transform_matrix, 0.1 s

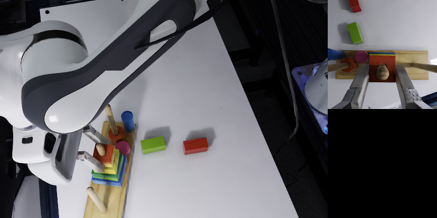R 642 79 134, -36 13 -92, 33 94 1, 40. Camera 575 371 815, -12 -47 -87, -97 24 0
matrix: -0.873 0.329 -0.360 0.642 0.302 0.944 0.131 0.079 0.383 0.006 -0.924 0.134; gripper: 0.040

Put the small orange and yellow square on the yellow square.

matrix: -0.871 0.330 -0.363 0.645 0.304 0.944 0.129 0.078 0.385 0.002 -0.923 0.128; gripper: 0.000
